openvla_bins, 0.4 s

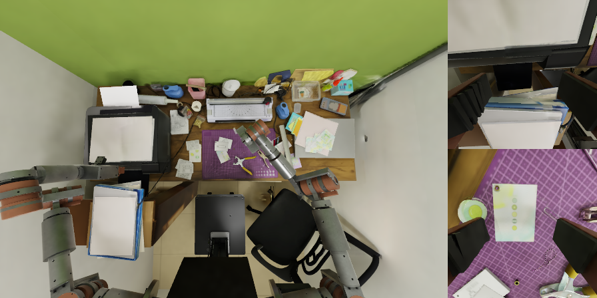R 143 -52 865, 19 -4 98, 58 81 -8, 72. L -468 88 619, 1 9 100, 100 3 -2, 72. Camera 897, 0 -9 -100

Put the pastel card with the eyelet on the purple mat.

126 122 143 128 129 132 252 128 128 128 128 128 128 255
